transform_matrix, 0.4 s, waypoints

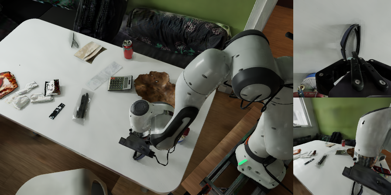R 384 327 69, 0 0 -100, 93 36 0, 0. Camera 36 597 1135, 42 -36 -83, -67 -74 -1
matrix: -0.355 0.935 0.000 0.384 0.935 0.355 -0.002 0.327 -0.001 -0.001 -1.000 0.069; gripper: 0.000

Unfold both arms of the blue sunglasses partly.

matrix: -0.344 0.939 -0.001 0.384 0.939 0.344 -0.003 0.335 -0.002 -0.002 -1.000 0.017
